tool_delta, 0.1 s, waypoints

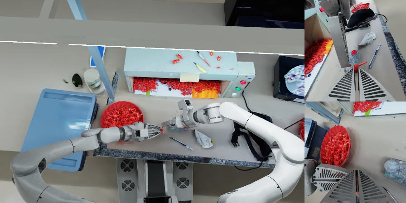R 52 1186 379, -61 78 9, 77 57 26, 3. L 27 1210 356, 77 58 25, 4 34 -94, 8. Camera 1308, -1 92 40, 100 1 0

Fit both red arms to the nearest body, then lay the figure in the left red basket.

R490500501501498500497 L500500500500500500492
